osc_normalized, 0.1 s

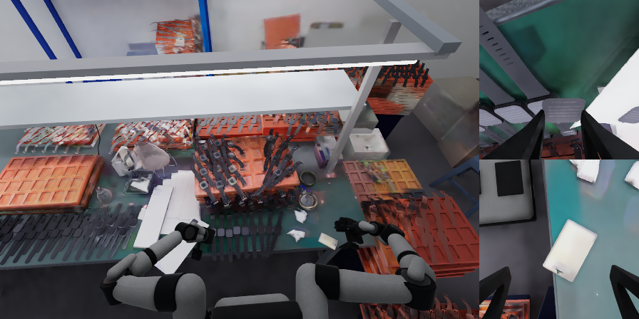R 331 -437 102, 4 49 -87, 100 -8 0, 89. L 399 180 43, 34 -9 -94, 33 94 3, 32. Camera -47 31 1179, 63 -3 -78, -6 -100 -1

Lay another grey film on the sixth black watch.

[0.000, 0.000, 0.000, 0.000, 0.000, 0.000, -0.98, 0.010, -0.074, 0.003, -0.013, -0.001, 0.013, 0.42]
